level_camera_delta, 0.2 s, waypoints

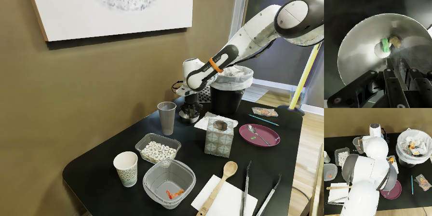R 160 521 845, 6 100 -2, 98 -6 -18, 17. Camera 562, -2 47 88, 100 4 0

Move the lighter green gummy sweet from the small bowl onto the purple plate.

R491514511502498501501
